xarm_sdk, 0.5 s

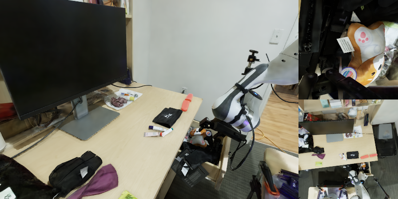R 383 -397 -96, 43 -9 -90, 84 39 36, 88. Camera 270 377 468, 49 -74 -46, -82 -57 5
arm.set_servo_cartesian([383.3, -396.9, -95.7, 158.0, 13.9, 109.4])
arm.set_gripper_position(850)

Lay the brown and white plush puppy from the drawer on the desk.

arm.set_servo_cartesian([417.6, -398.9, -155.5, 159.0, 13.3, 111.3])
